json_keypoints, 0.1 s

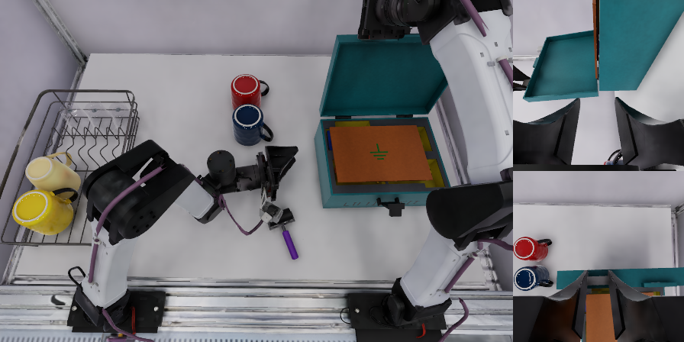R 501 -217 323, 80 0 -61, 2 -100 1, 26. L 332 -85 99, 18 -98 -2, -1 2 -100, 45. Camera -1 0 728, 43 0 -90, 1 -100 0
{"right": {"points": [405.4, -217.8, 395.7, 500.5, -194.1, 322.8, 501.2, -240.4, 323.4]}, "left": {"points": [309.9, 33.4, 101.2, 331.2, -84.0, 66.4, 332.0, -85.2, 131.3]}}

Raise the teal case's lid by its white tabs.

{"right": {"points": [426.1, -218.9, 387.0, 524.1, -199.6, 318.7, 525.4, -229.5, 318.7]}, "left": {"points": [309.9, 33.4, 101.1, 331.2, -84.1, 66.9, 331.9, -85.1, 131.1]}}
